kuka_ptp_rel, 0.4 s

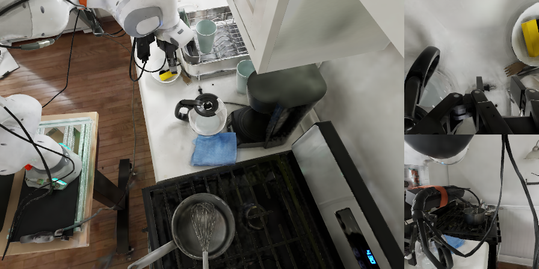R joints -8 0 36 -117 -2 119 27, 493 259 195, 2 1 -100, -4 100 1, 38. Camera 536 -408 958, 4 44 -90, 99 -10 0

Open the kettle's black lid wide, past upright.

PTP_REL {A1 11.84, A2 4.33, A3 -19.61, A4 5.90, A5 3.06, A6 -7.64, A7 -1.89}
GRIP(38.5)
